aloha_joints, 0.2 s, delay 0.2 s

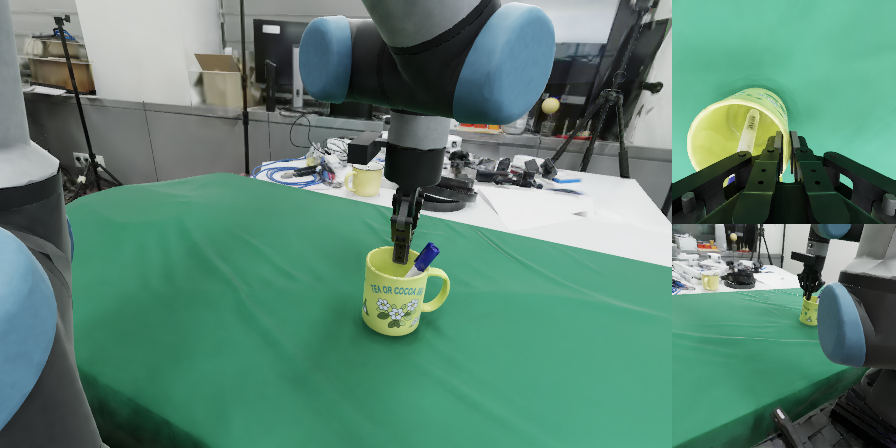R joints -212 -82 127 -135 -90 -128, 441 -113 102, 0 0 -100, 99 11 0, 6. Camera -22 -206 352, 83 36 -42, 41 -91 4
[-3.692, -1.435, 2.221, -2.355, -1.569, -2.230, 0.07]

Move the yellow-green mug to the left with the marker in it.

[-3.693, -1.464, 2.206, -2.314, -1.569, -2.230, 0.00]
